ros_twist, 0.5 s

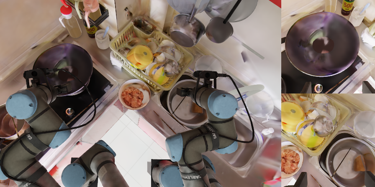R 379 -284 408, 46 1 -89, 0 -100 -1, 87. L 367 291 407, 48 6 -88, 20 -98 4, 80. Camera 103 -34 1216, 30 -4 -95, 2 -100 4

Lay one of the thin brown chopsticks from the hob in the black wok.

right_twist: {linear: {x: 0.000, y: 0.000, z: 0.000}, angular: {x: 0.00, y: 0.00, z: 0.00}}
right_gripper: {position: 0.088}
left_twist: {linear: {x: -0.037, y: -0.013, z: -0.154}, angular: {x: -0.30, y: 0.08, z: 0.98}}
left_gripper: {position: 0.058}
